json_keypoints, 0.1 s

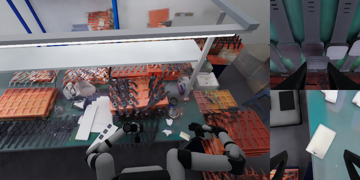R 331 -437 102, 4 49 -87, 100 -8 0, 89. L 421 -2 47, 35 -2 -94, 4 100 0, 32. Camera -47 31 1179, 63 -3 -78, -6 -100 -1
{"right": {"points": [325.8, -495.6, 206.0, 276.3, -432.2, 101.6, 385.2, -440.8, 101.9]}, "left": {"points": [379.0, 0.3, 158.9, 422.3, 24.5, 46.5, 420.4, -27.8, 46.7]}}

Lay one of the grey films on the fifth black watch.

{"right": {"points": [325.9, -495.6, 206.3, 276.5, -432.4, 101.7, 385.4, -441.0, 102.1]}, "left": {"points": [382.7, -5.5, 160.8, 425.1, 16.4, 48.3, 423.4, -29.3, 48.1]}}
